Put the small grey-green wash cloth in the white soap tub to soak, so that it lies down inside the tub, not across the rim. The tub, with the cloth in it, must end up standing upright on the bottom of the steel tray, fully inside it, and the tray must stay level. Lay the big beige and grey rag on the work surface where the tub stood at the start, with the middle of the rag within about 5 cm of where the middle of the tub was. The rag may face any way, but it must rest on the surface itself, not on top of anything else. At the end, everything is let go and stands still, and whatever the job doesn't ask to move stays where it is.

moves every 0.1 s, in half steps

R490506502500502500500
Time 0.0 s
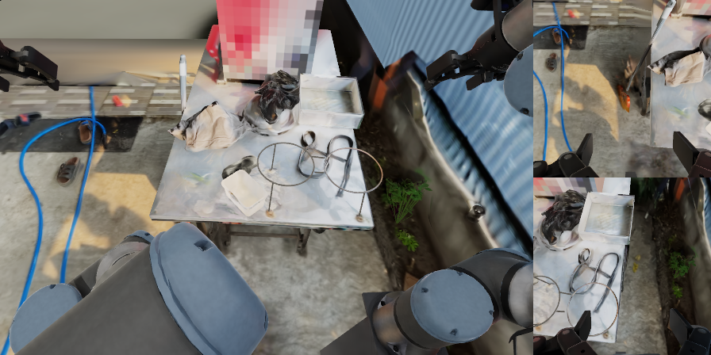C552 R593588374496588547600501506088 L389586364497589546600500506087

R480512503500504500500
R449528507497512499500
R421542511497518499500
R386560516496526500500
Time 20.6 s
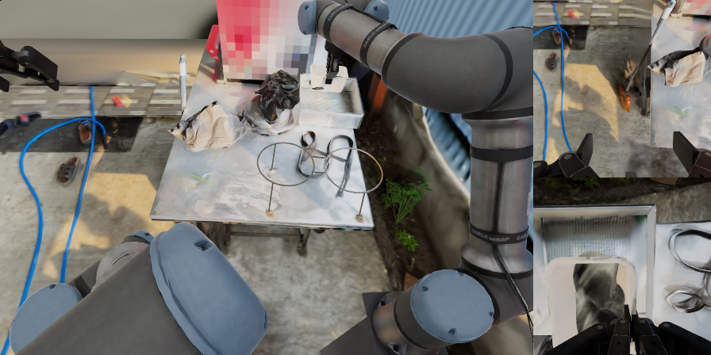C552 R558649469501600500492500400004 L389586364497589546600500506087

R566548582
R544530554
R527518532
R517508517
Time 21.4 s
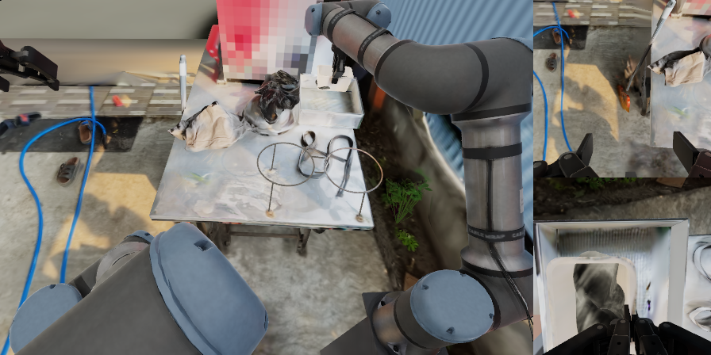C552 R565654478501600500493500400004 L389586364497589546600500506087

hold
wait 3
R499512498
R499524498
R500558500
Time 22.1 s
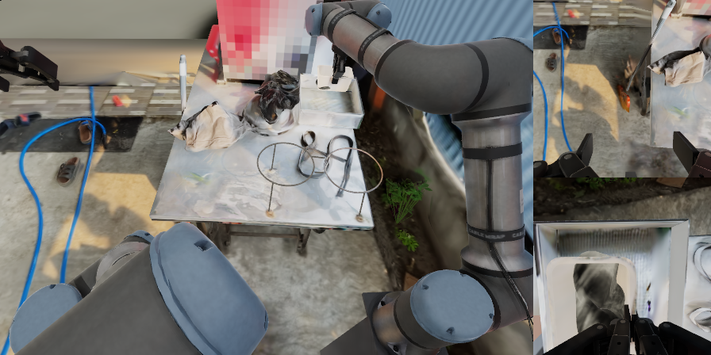C552 R565655478501600500493500400004 L389586364497589546600500506087

R500588500
R500604500
R499608498
R499596498
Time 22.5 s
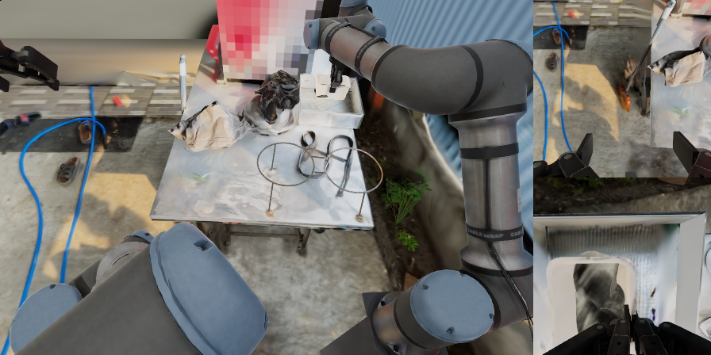C552 R565664478501600500493500400004 L389586364497589546600500506087

R499584498
R499568498
R499558498
R500542500
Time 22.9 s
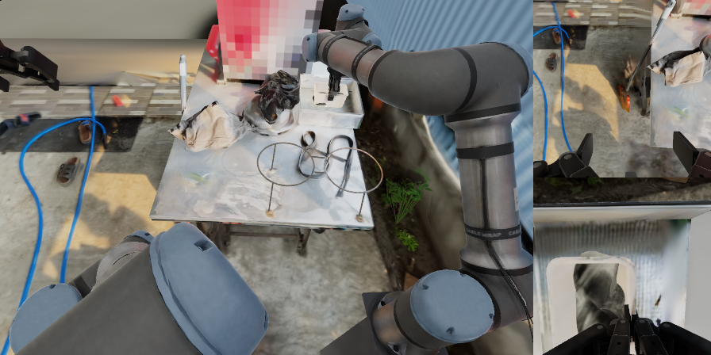C552 R565674478501600500493500400004 L389586364497589546600500506087

R500528500
R500518500
R499510498
R499508498
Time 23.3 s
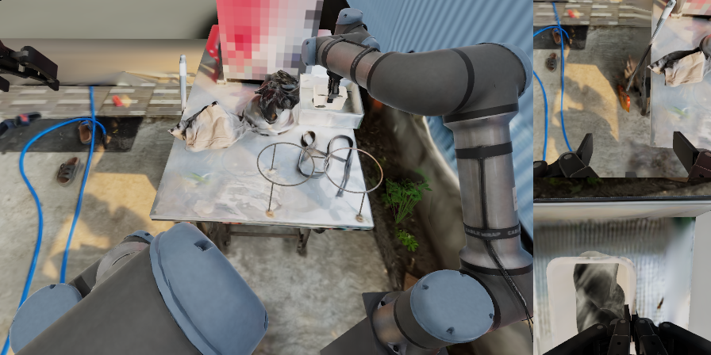C552 R565676478501600500493500400004 L389586364497589546600500506087

R499506498
hold
hold
hold
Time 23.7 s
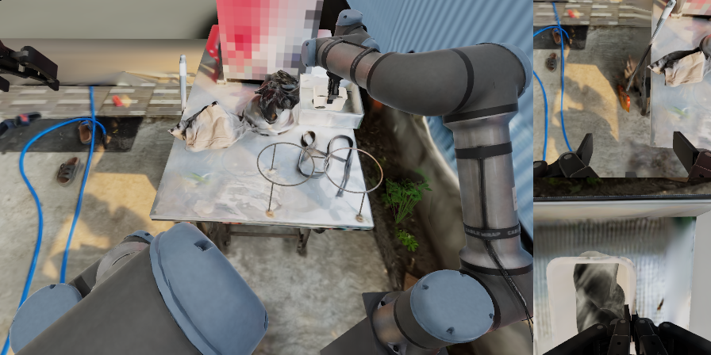C552 R565677477501600500493500400004 L389586364497589546600500506087

R498498501500500500525
R498496501500500500525
R500496500500500500525
R500496500500500500525
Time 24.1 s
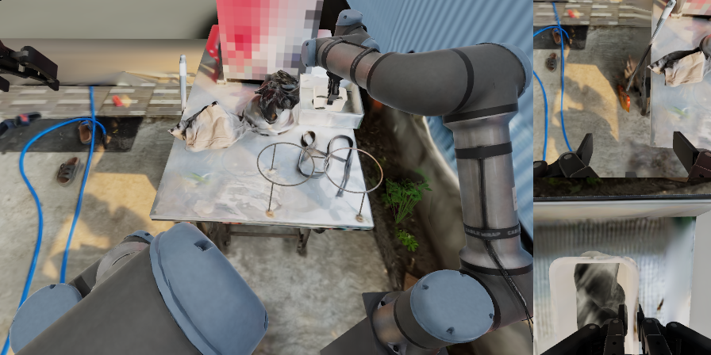C552 R565677477501600500493500400022 L389586364497589546600500506087

R500484500500500500513
R498476501
R498444501
R499416503
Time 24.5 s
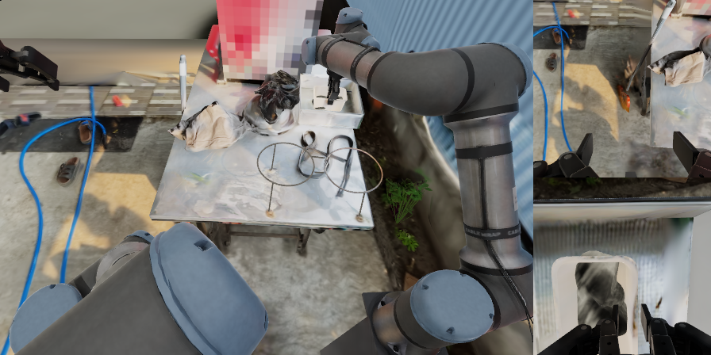C552 R565675477501600499493499400029 L389586364497589546600500506087

R502382493
R502358482
R504356455501500502513
R507360431501500502513
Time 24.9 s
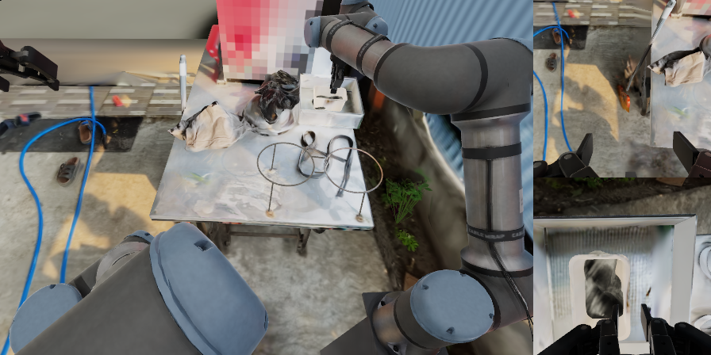C552 R565660475501600499493499400029 L389586364497589546600500506087

R511374395501500502529
R515390366500500500529
R517402345500500500534
R517408333500500500532
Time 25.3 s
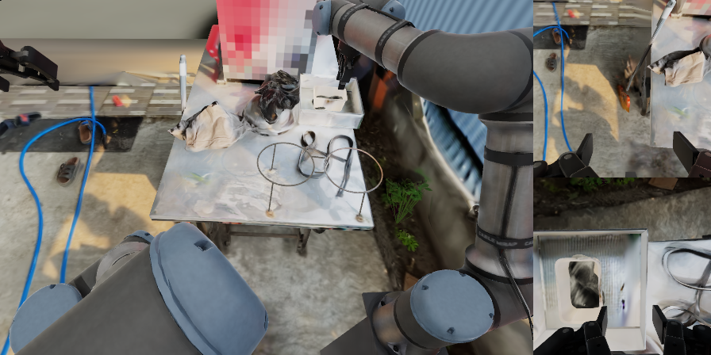C552 R567647463500600499493499400055 L389586364497589546600500506087

R517420343500500500530
R517430354500500500527
R514446385500500500517
R511458412502500499514
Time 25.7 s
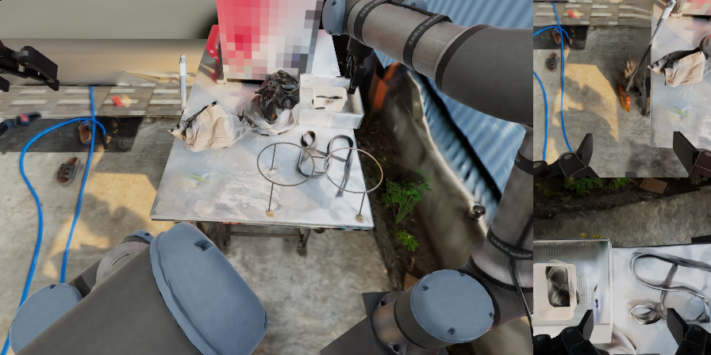C552 R569637444500600499492499400084 L389586364497589546600500506087

R507474441502500499505
R504484466
R502492482
R501494491
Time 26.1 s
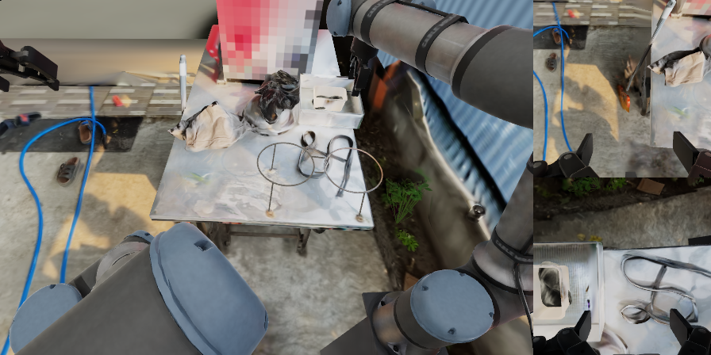C552 R569635438500600499492499400088 L389586364497589546600500506087

R500496496
hold
hold
hold
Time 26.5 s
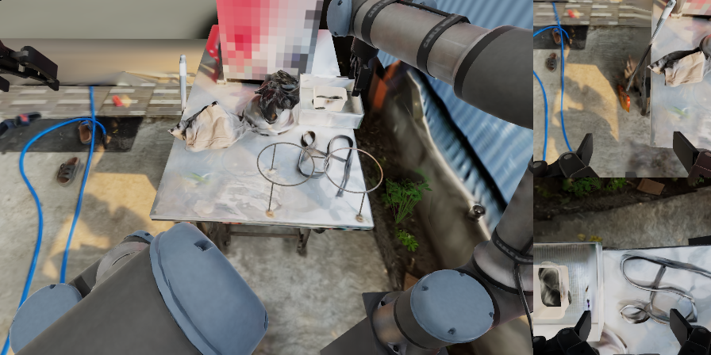C552 R569634438501600500492500400088 L389586364497589546600500506087

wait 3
L508506510498504501500
L515510518496508501500
L536526544493520505500
L556540568490530508500
L582558597487544510500
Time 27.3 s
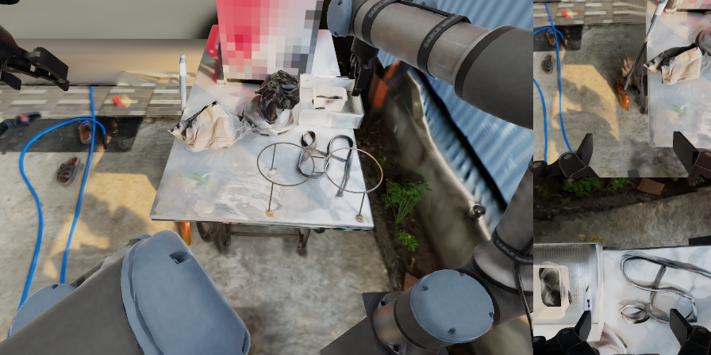C552 R569634438501600500492500400088 L393589368499590543600502499087

L602572619484554513500
L617582635482562514500
L625586647480566514500
L631588651478568515500
